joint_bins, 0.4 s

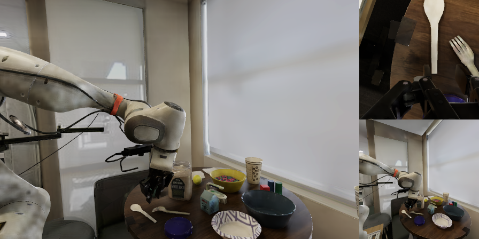R joints -1 -28 -4 -144 16 107 60, 359 44 93, -12 32 -94, 94 35 1, 37. Camera 171 -555 413, 45 89 -7, 89 -45 -2

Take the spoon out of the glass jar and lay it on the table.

128 128 128 128 128 128 128 106
